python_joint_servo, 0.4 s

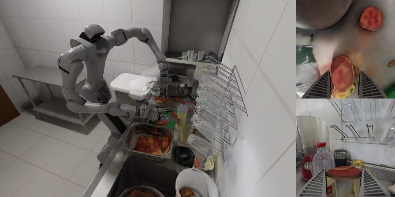R joints -93 -3 -11 -118 -3 -16 16, 554 -19 211, 88 44 -20, 44 -90 -3, 78. L joints -41 76 157 -100 -165 11 38, 378 421 40, 6 -5 -100, 79 -60 8, 66. Camera 656 -802 878, -28 77 -56, 94 34 0
right.servo_j([-1.629, -0.052, -0.190, -2.067, -0.052, -0.286, 0.272])
right.gripper.move(0.078)
left.servo_j([-0.721, 1.335, 2.741, -1.738, -2.885, 0.199, 0.659])
left.gripper.move(0.066)

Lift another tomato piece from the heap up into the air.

right.servo_j([-1.612, -0.048, -0.147, -2.052, -0.034, -0.290, 0.269])
right.gripper.move(0.073)
left.servo_j([-0.633, 1.324, 2.687, -1.715, -2.864, 0.195, 0.632])
left.gripper.move(0.067)
